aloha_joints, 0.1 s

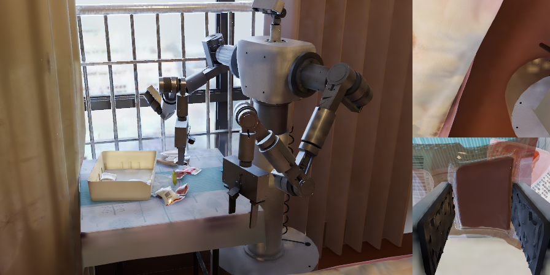R joints 163 -98 -136 -77 54 130 -80, 401 -81 129, 1 -5 -100, 58 82 -4, 33. L joints -125 -84 107 -110 -23 140 -30, 487 422 136, 2 -2 -100, 1 -100 2, 94. Camera 1296 1410 860, -53 -78 -34, -83 56 0
[-2.185, -1.474, 1.865, -1.925, -0.398, 2.437, -0.519, 1.00, 2.840, -1.711, -2.375, -1.352, 0.944, 2.270, -1.394, 0.35]

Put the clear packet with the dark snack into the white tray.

[-2.185, -1.474, 1.865, -1.925, -0.398, 2.437, -0.519, 1.00, 2.853, -1.637, -2.339, -1.328, 0.911, 2.306, -1.329, 0.33]
